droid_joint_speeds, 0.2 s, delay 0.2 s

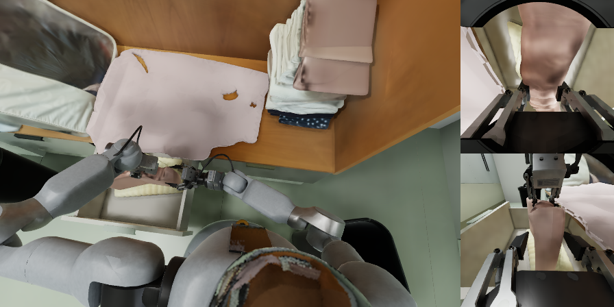R joints -38 84 -45 65 19 10 -24, 292 338 299, 3 97 -24, 100 -3 0, 69. L joints 42 -9 24 -108 17 28 60, 297 458 291, 2 18 -98, -100 1 -2, 38. Camera 111 51 1280, 30 4 -95, 13 -99 0

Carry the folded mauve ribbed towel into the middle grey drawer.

[-0.02, -0.18, 0.01, 0.25, 0.02, -0.06, 0.00, 0.30, 0.00, 0.00, 0.00, 0.00, -0.01, 0.00, 0.00, 0.66]
